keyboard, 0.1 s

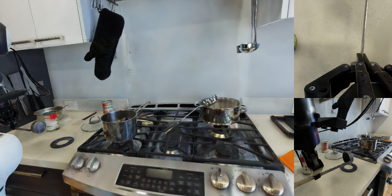R -735 325 855, 20 98 1, -41 10 -91, 3. Camera 426, -2 25 97, 100 9 0

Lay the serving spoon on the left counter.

> a2 f9 w1 x3
